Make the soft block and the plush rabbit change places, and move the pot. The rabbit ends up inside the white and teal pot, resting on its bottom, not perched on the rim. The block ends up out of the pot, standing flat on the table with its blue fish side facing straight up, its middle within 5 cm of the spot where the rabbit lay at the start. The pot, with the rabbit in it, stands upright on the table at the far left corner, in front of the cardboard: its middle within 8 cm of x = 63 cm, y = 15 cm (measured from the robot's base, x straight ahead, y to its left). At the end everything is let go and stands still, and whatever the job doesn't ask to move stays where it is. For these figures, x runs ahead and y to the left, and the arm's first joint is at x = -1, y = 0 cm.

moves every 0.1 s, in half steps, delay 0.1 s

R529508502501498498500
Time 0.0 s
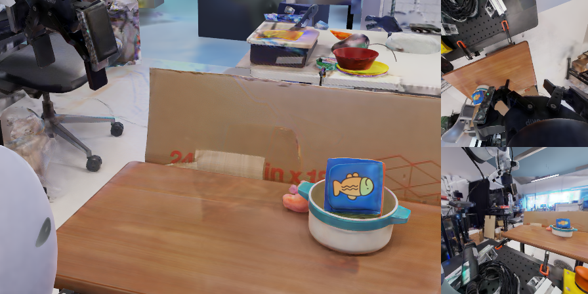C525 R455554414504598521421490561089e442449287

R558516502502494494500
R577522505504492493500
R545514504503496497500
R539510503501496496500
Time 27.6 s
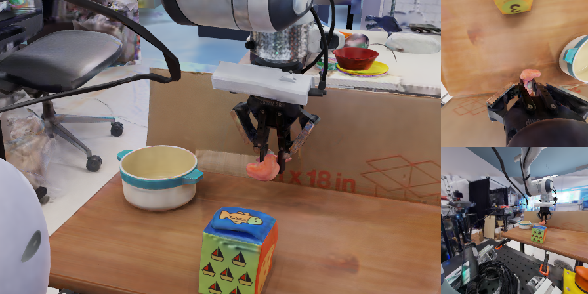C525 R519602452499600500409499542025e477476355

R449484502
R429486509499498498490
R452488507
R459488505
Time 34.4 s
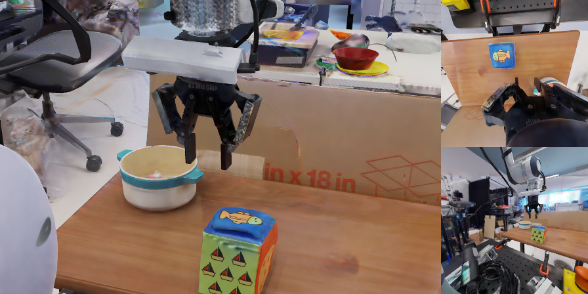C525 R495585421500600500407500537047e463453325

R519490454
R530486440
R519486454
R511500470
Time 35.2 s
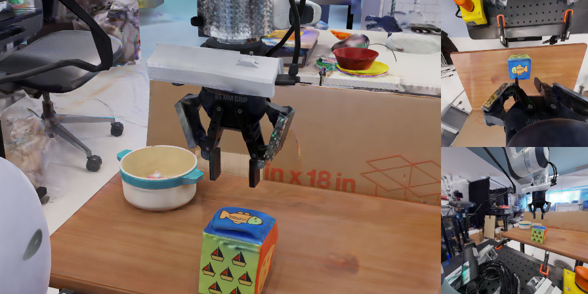C525 R503584407500600500407500536047e462450316

R504504487
R506502485
R506504485
R504504487
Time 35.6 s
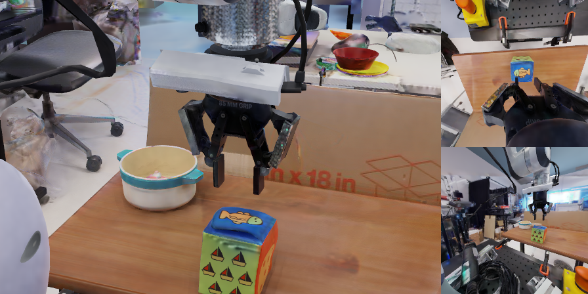C525 R504584404500600500407500536047e462450315

R500502492
R499500496
hold
hold
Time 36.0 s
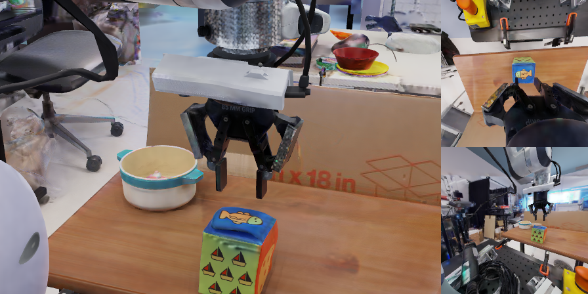C525 R505585403500600500407500536047e462449314

hold
R499504498500498500540
R499508498500498500540
R498518499500500500539
R500526500500500500528
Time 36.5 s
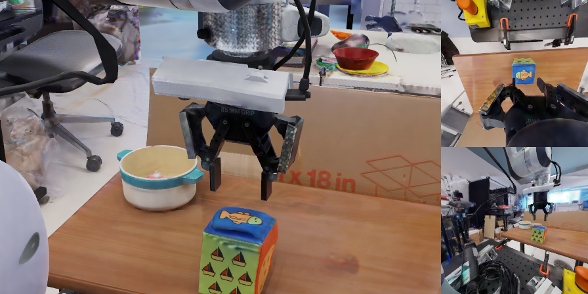C525 R505586402500600500407500536066e462450315

R500544500499500502519
R500550500499500502509
R499536502
R499528502
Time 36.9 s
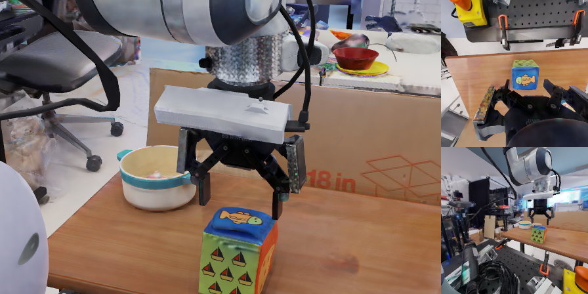C525 R505594402499600499407500536089e464451320

R498524499
R498532499
R499528502
R498518501
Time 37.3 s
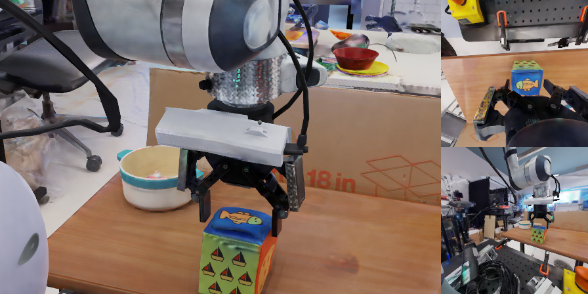C525 R505600402500600499407500536089e466453324

R498514501
R498516501
R499518502
R500516500
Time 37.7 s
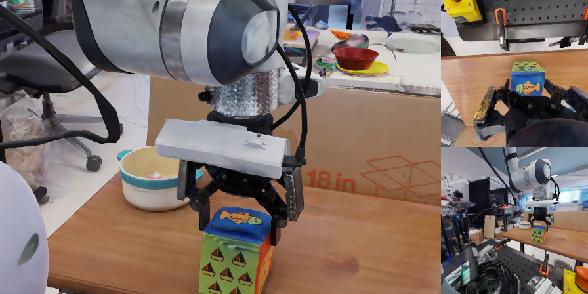C525 R504603402500600499407500536089e467454326

R500512500
R499504502
R498502501
hold
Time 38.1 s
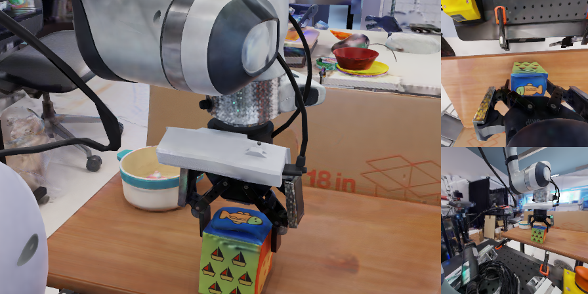C525 R504605402499600499407500536089e468454328

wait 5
R499500502500500500460
R499500502500500500460
R500500500500500500460
R500500500500500500460
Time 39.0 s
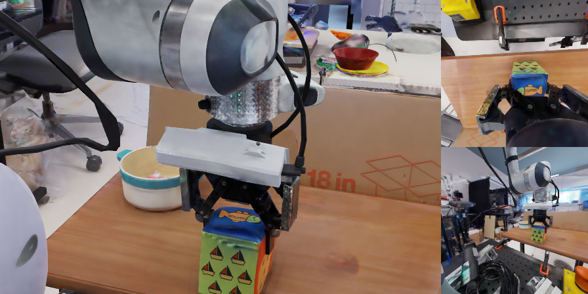C525 R504604402499600500407500536071e468454328

R501502498500500500460
R501500498500500500460
R510470515502500501460
R521440535
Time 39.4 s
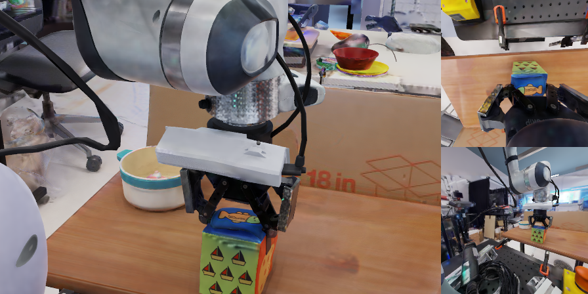C525 R505604402499600500407500536067e468454328

R532446555
R533480559
R535510560501500502490
R534506562
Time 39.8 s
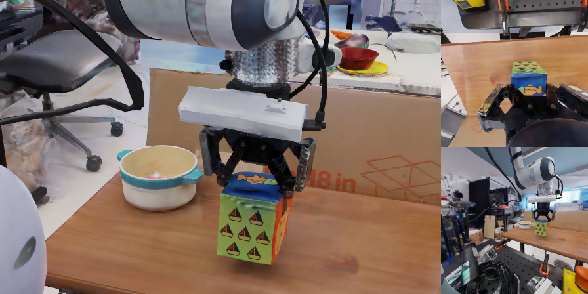C525 R511597412499600501407499536067e469455329

R536492564
R533492561
R534498564501500502490
R536498562
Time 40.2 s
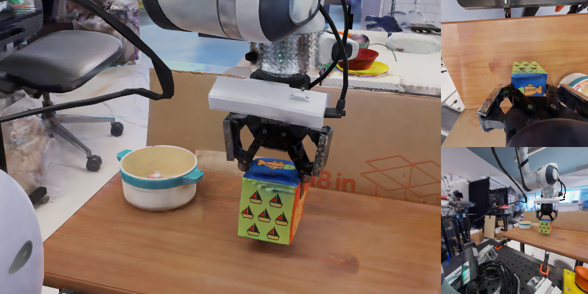C525 R517597424498600502407498535067e473460337

R535496560
R533496561501500502490
R531496559
R531496552
